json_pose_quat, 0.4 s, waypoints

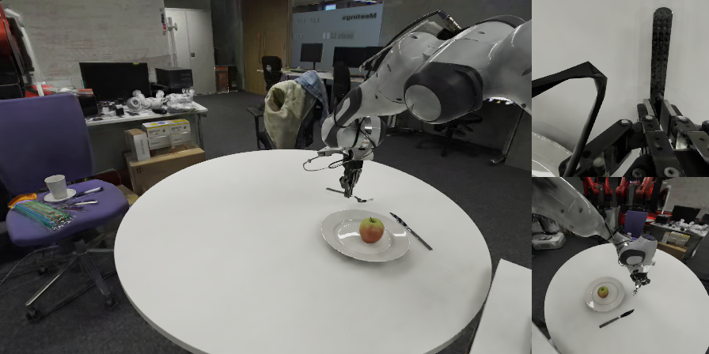R 625 -336 38, 2 -1 -100, 4 -100 1, 12. Camera 183 556 560, 63 -65 -43, -72 -69 -1
{"arm": {"position": [0.625, -0.336, 0.038], "rotation": [0.006, 1.000, 0.020, 0.010], "gripper": 0.012}}

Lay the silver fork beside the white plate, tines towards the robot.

{"arm": {"position": [0.632, -0.338, 0.018], "rotation": [0.001, 1.000, -0.001, 0.003], "gripper": 0.000}}
